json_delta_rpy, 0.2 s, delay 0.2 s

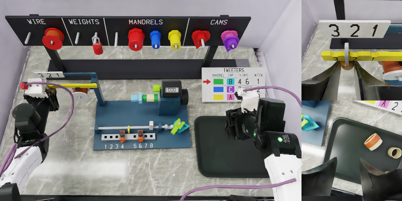R 268 -305 191, 62 17 -76, 27 -96 1, 47. L 415 344 186, 99 1 -12, 1 -100 -1, 27. Camera -24 5 951, 46 -3 -89, -2 -100 3

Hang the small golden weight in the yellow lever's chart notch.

{"right": {"grip": 0.53}, "left": {"position": {"x": 0.2, "y": -4.6, "z": -0.2}, "rotation": {"roll": -0.3, "pitch": 0.0, "yaw": 0.6}, "grip": 0.00}}
